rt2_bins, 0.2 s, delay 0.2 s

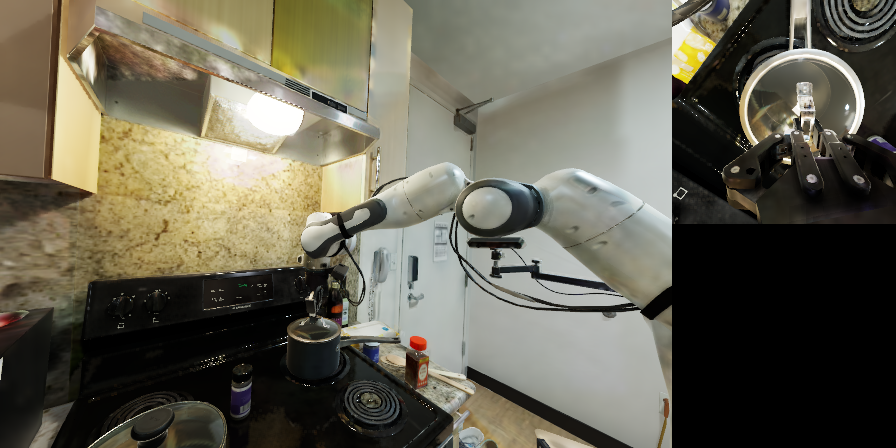R 738 -131 212, 1 -1 -100, -32 95 -1, 18. Camera 339 505 520, 46 -89 1, -89 -46 5

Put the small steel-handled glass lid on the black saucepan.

0 128 128 126 128 128 128 254
